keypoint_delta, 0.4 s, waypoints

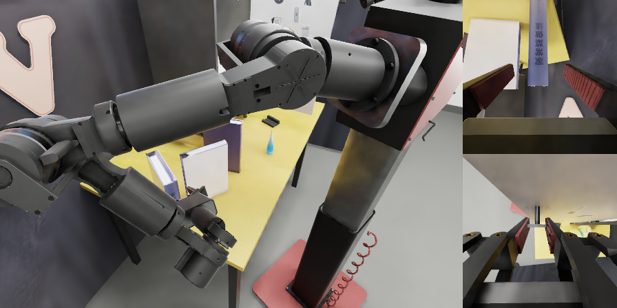R 391 289 1171, -17 94 -30, -88 0 48, 29. L -174 635 530, -44 54 72, -85 0 -52, 85. Camera 855, 0 66 75, 100 0 0

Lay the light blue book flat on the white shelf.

R500500500490500505509500494 L481542536516506504489506489
